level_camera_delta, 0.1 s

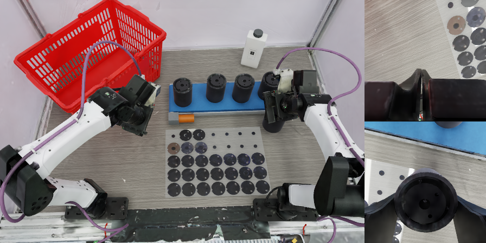R 308 819 494, -13 82 56, 97 -1 24, 72. L -145 777 414, 14 91 38, 93 1 -37, 0. Camera 945, -2 87 50, 100 2 0

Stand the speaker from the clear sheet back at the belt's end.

R554472558511507500489 L500500500500500500500
